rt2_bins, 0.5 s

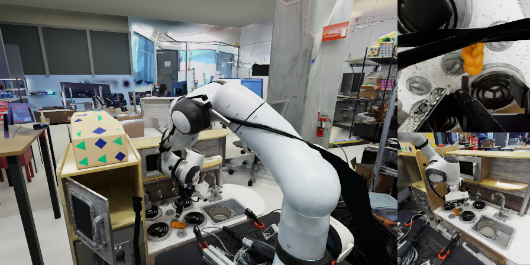R 581 133 98, 13 22 -97, -83 56 1, 51. Camera -315 433 769, 88 -40 -26, -41 -91 0

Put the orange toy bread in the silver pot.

0 128 122 118 119 133 130 81
